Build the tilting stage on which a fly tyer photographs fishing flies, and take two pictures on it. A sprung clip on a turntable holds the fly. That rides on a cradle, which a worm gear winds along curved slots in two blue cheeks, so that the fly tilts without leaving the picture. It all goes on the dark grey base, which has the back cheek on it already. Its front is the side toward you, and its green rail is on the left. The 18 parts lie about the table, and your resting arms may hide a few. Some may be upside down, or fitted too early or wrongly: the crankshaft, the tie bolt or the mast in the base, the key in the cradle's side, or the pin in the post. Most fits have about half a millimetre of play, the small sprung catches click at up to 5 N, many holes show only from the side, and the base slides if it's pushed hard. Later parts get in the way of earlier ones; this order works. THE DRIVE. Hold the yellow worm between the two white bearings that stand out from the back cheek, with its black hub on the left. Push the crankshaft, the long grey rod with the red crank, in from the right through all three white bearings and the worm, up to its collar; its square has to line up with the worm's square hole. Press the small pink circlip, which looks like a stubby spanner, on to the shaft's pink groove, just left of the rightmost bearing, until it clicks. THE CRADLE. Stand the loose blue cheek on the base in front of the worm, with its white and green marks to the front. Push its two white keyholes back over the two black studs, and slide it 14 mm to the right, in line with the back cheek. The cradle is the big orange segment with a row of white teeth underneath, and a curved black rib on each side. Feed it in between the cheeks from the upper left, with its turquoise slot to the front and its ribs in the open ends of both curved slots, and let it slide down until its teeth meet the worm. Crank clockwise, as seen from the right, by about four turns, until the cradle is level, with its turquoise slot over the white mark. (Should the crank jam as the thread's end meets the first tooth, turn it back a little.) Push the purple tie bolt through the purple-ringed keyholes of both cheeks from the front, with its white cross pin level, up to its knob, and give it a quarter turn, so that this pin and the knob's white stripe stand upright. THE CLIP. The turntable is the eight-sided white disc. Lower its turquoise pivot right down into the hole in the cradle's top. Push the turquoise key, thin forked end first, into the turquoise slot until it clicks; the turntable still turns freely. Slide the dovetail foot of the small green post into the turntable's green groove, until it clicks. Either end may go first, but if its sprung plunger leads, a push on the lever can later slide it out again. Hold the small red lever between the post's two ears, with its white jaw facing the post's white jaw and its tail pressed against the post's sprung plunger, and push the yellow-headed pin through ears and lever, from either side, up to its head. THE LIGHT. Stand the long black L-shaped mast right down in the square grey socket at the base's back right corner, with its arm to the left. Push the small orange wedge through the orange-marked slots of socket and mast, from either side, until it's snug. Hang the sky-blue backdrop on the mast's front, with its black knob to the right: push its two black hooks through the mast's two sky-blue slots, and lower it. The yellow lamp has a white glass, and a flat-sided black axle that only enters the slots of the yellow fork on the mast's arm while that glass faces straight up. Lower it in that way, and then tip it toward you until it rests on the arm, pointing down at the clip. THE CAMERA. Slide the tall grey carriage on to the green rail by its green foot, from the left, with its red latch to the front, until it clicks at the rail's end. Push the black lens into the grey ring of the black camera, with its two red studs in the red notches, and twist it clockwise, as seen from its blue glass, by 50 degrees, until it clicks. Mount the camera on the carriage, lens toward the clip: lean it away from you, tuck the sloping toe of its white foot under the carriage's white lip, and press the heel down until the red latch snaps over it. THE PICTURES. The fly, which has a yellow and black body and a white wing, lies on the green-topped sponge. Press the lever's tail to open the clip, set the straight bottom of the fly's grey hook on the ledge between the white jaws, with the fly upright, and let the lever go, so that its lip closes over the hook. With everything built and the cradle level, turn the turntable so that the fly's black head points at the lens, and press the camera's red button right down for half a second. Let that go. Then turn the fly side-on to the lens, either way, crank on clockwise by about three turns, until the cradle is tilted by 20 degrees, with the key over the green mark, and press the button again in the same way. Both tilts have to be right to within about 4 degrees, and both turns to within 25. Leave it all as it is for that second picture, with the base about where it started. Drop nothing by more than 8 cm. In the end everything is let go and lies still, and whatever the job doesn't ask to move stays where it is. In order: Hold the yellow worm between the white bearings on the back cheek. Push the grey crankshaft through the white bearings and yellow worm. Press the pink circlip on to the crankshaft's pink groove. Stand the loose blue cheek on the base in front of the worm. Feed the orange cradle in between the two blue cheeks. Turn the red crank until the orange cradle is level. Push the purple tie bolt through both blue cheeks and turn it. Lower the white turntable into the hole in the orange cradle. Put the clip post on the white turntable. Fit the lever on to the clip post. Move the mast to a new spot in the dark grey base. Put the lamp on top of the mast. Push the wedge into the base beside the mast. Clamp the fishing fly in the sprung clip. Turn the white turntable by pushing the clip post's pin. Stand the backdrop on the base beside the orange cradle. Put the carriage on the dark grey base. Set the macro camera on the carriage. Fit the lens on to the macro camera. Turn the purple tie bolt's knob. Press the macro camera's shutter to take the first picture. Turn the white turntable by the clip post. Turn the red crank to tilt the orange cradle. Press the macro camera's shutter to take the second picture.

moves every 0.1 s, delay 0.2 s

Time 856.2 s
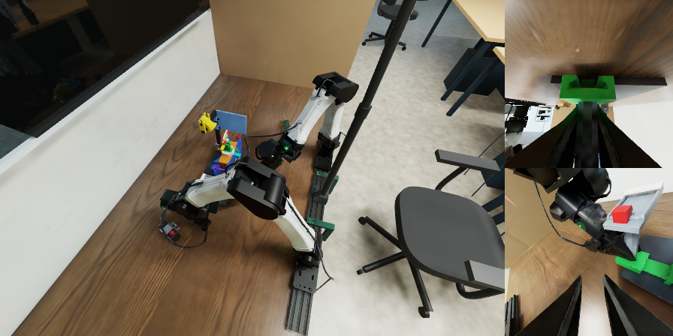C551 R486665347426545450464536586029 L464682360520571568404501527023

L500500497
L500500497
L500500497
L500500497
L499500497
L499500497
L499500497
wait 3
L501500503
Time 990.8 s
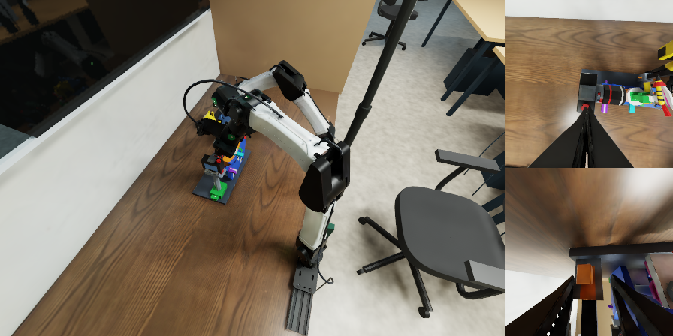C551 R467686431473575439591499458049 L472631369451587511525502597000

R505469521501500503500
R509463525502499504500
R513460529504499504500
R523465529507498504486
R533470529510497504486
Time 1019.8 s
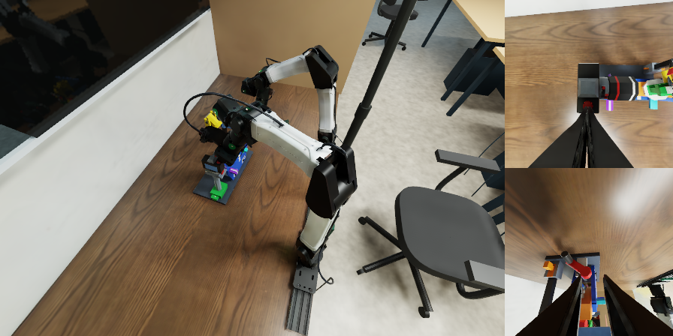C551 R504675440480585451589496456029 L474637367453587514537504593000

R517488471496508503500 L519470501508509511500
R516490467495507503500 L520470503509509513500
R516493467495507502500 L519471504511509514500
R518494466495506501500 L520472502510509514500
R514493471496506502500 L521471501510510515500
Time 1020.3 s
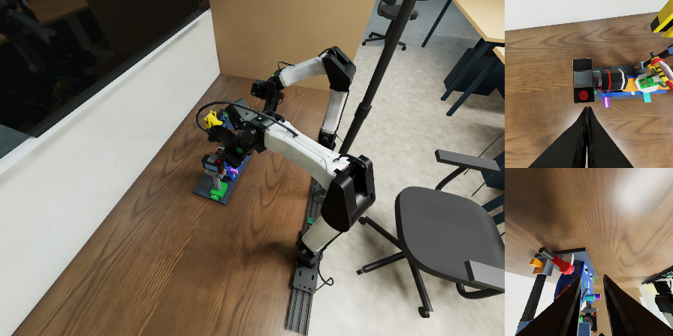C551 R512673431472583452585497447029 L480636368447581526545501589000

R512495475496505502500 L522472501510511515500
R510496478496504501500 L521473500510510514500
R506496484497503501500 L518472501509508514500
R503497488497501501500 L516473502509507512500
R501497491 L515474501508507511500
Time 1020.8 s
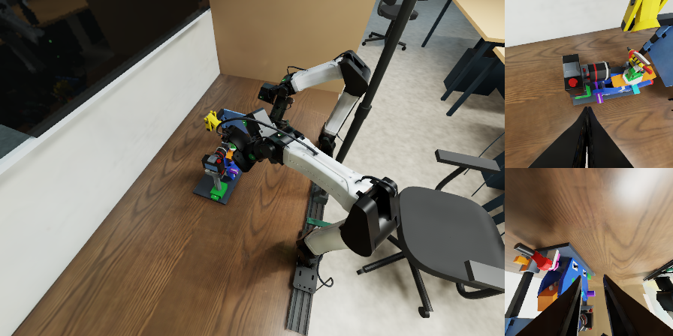C551 R516672425469582452581497441029 L487635368441571539555500583000

R501498491 L513474499508506511500
R501498491 L510474500507504510500
R501498491 L510474501507504509500
R501498493 L510474501507504510500
R500498495 L509474500507504509500
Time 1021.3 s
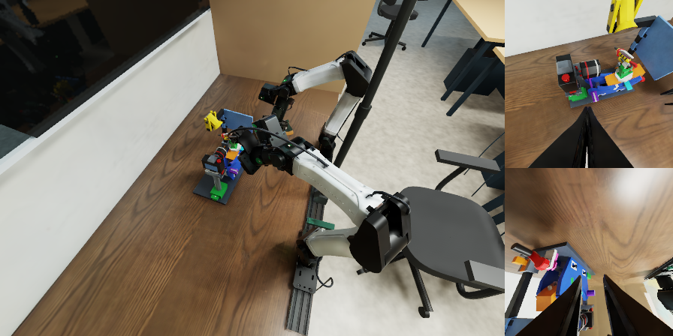C551 R517672423469582451581496441029 L490635368439565545561501580000

R500499497 L507473499507503508500
L504474499506501507500
L504474500506501506500
L504474500506501506500
L504474500506501506500
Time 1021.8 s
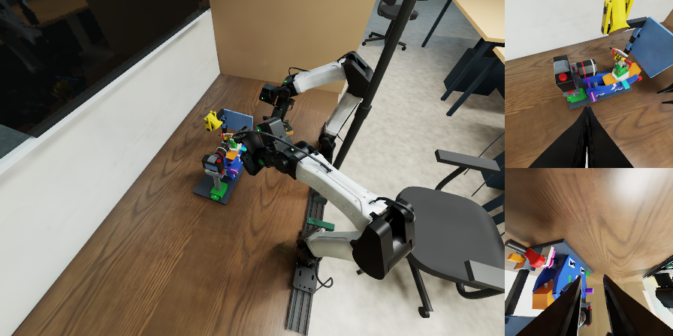C551 R517671422468581450581496441029 L492635368439563548563502578000

L502477500505500505500
L500484501504500504500
L499488501503500503500
L499490501
L500493501
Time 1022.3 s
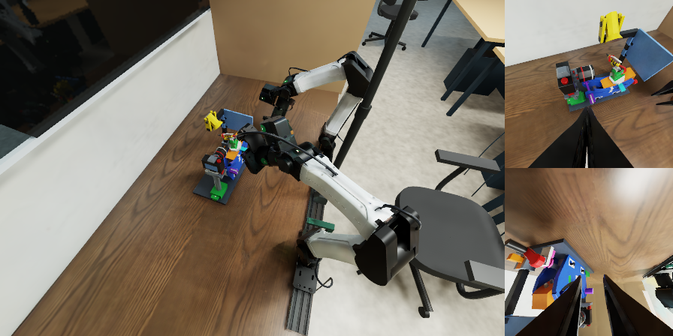C551 R517671422468581450581496441029 L493630367437558551563501577000

L500496501
L500498501
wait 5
L500499500500500500540
L500500500500500500540
L500500500500500500523
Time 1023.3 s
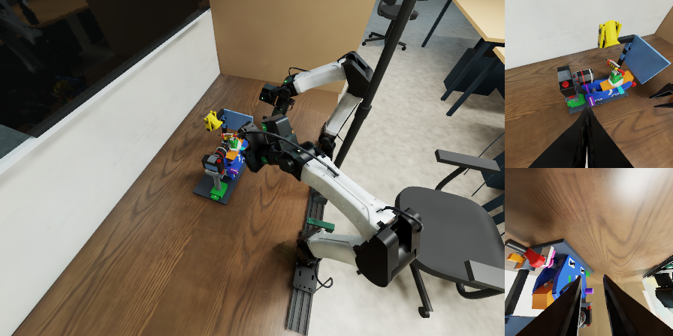C551 R517671422468581450581496441029 L493629368436557552563501577016

hold
hold
hold
hold
hold
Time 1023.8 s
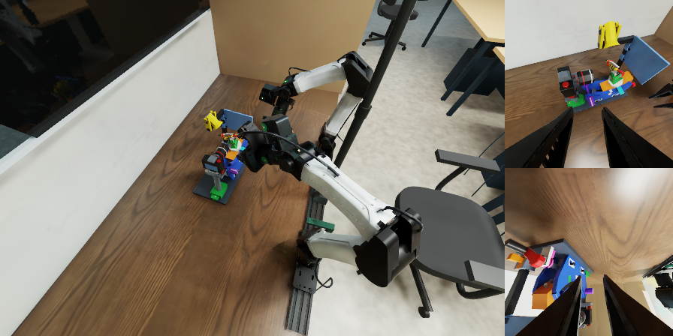C551 R517671422468581450581496441029 L493628368436557552563501577039

hold
hold
hold
hold
hold
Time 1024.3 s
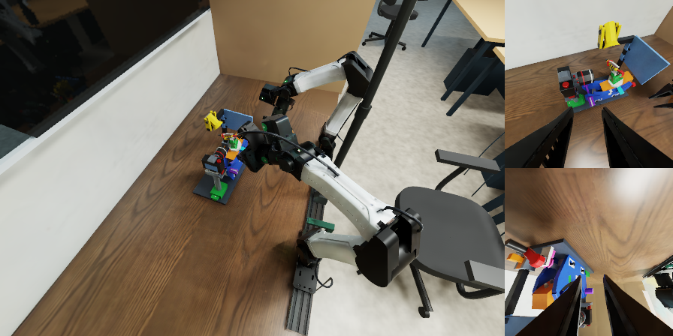C551 R517671422468581450581496441029 L493628368436557552563501577039

hold
hold
hold
hold
hold
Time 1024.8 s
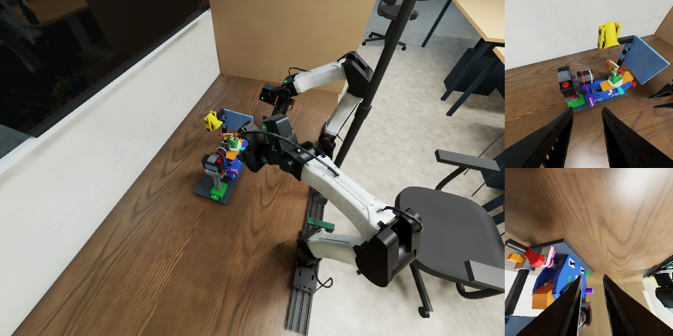C551 R517671422468581450581496441030 L493628368436557552563501577039

done
